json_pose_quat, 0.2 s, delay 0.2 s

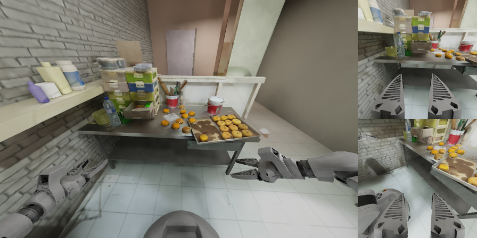R 364 -283 122, 43 56 -71, 80 -60 0, 93. L 372 473 148, 94 2 -35, 3 -100 0, 94. Base. Head 0 33. Camera 46 25 636, 84 1 -54, 1 -100 1
{"right": {"position": [0.364, -0.283, 0.122], "rotation": [0.169, -0.827, -0.412, -0.343], "gripper": 0.093}, "left": {"position": [0.372, 0.473, 0.148], "rotation": [0.006, -0.820, -0.012, -0.572], "gripper": 0.094}, "base": [0.000, 0.000, 0.000], "head": [0.000, 0.574]}

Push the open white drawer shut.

{"right": {"rotation": [0.168, -0.828, -0.412, -0.342]}, "left": {"position": [0.372, 0.474, 0.148], "rotation": [0.007, -0.820, -0.012, -0.572], "gripper": 0.095}, "base": [0.020, -0.002, 0.000]}
